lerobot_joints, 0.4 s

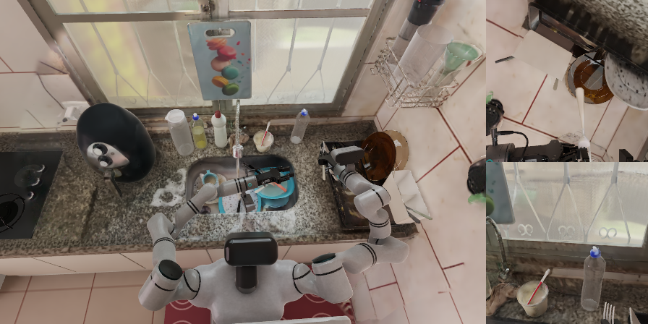R joints 23 67 -54 -117 -112 -91 197, 450 -326 291, 84 14 -52, 17 -98 1, 7. L joints -52 -107 115 75 52 26 50, 401 -188 238, 24 -97 2, 86 20 -47, 40. Camera -108 20 1150, 53 -3 -85, -5 -100 0
{"right_j1.pos": 23.4, "right_j2.pos": 67.3, "right_j3.pos": -54.0, "right_j4.pos": -117.1, "right_j5.pos": -112.5, "right_j6.pos": -91.3, "right_j7.pos": 196.6, "right_grip.pos": 11, "left_j1.pos": -52.0, "left_j2.pos": -106.6, "left_j3.pos": 115.1, "left_j4.pos": 75.5, "left_j5.pos": 51.6, "left_j6.pos": 26.3, "left_j7.pos": 50.0, "left_grip.pos": 62}

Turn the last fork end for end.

{"right_j1.pos": 24.3, "right_j2.pos": 71.8, "right_j3.pos": -56.0, "right_j4.pos": -122.3, "right_j5.pos": -115.6, "right_j6.pos": -90.3, "right_j7.pos": 199.6, "right_grip.pos": 0, "left_j1.pos": -52.1, "left_j2.pos": -106.4, "left_j3.pos": 115.7, "left_j4.pos": 75.9, "left_j5.pos": 51.4, "left_j6.pos": 25.1, "left_j7.pos": 48.1, "left_grip.pos": 63}
